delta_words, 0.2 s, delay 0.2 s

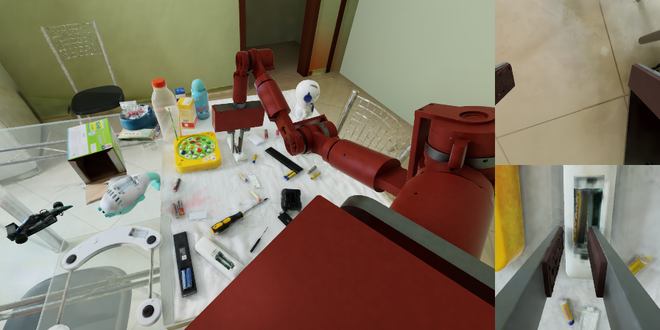R -45 549 641, -9 100 -3, 94 10 34, 20. L -408 994 -266, -17 97 17, 71 0 71, 94. Base. Head -46 45. Camera 585, -1 70 71, 100 1 0

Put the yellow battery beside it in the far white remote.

R right 1 up 22 tipaway 2 tipright 4 close 2 B500500500 E500500
